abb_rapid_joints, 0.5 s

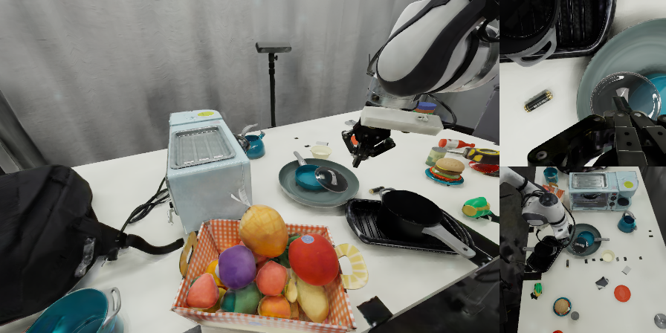R joints 24 33 -23 -118 32 156 29, 618 0 130, 15 4 -99, 78 61 14, 0. Camera 413 511 434, 68 -50 -53, -62 -79 -6
MoveAbsJ [23.6,33.2,-22.6,-118.3,32.0,155.8,29.5], vmax, fine, tool0;
g_MoveTo 0.0;

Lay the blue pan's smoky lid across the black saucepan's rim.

MoveAbsJ [10.8,38.6,-11.1,-112.7,38.4,164.6,11.1], vmax, fine, tool0;
g_MoveTo 31.8;
